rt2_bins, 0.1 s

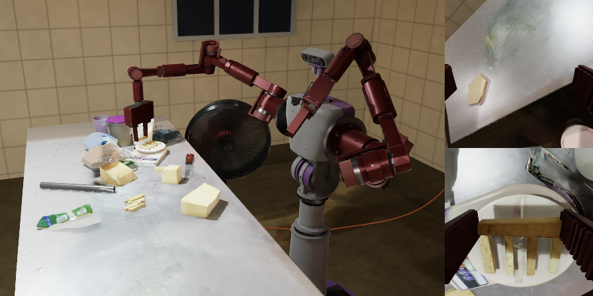R 524 -662 77, 0 0 -100, -80 -59 0, 62. L 363 380 394, 65 1 -76, -48 -77 -42, 92. Base. Camera 1038 1417 789, -39 -86 -34, -91 41 0

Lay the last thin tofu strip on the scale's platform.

0 127 129 125 128 128 128 91 128 128 128 128 128 128 0 128 128 128
